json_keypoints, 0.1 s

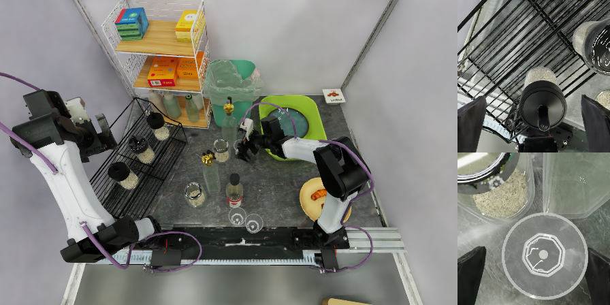R 371 -18 64, 31 80 -52, 92 -38 -3, 84. L 209 418 318, 49 24 -84, 44 -90 0, 82. Camera -114 17 859, 50 2 -86, 0 -100 -2
{"right": {"points": [333.1, -114.0, 126.2, 323.0, 1.6, 65.8, 418.6, -38.2, 62.7]}, "left": {"points": [150.6, 389.7, 419.1, 231.9, 372.3, 318.6, 187.0, 464.2, 318.4]}}

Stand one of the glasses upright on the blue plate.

{"right": {"points": [340.0, -110.8, 118.3, 334.6, 4.4, 56.8, 428.9, -38.5, 55.4]}, "left": {"points": [150.4, 389.4, 419.3, 232.0, 371.5, 318.8, 186.5, 464.6, 318.6]}}
